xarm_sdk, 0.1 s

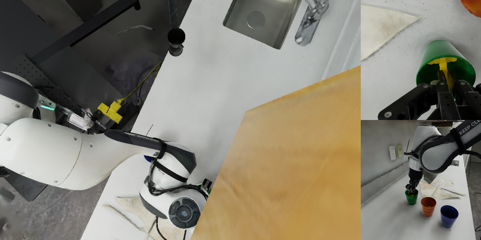R 676 246 76, 22 6 -97, -25 97 0, 9. Camera 480 344 966, -5 5 -100, 74 68 0
arm.set_servo_cartesian([675.9, 245.7, 76.3, -179.9, 13.3, -165.3])
arm.set_gripper_position(91)

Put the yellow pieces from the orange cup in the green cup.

arm.set_servo_cartesian([675.5, 247.2, 75.8, -180.3, 13.1, -164.9])
arm.set_gripper_position(0)
